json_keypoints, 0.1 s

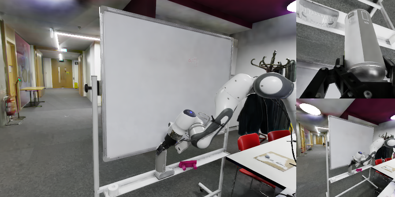R 605 328 180, 50 18 -85, -34 94 0, 67. Camera -128 861 652, 86 -50 -14, -50 -87 4
{"arm": {"points": [544.5, 307.2, 282.0, 619.2, 287.3, 180.3, 589.9, 369.7, 180.2]}}

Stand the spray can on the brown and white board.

{"arm": {"points": [571.0, 193.3, 279.5, 636.2, 183.7, 176.5, 627.4, 230.6, 177.6]}}
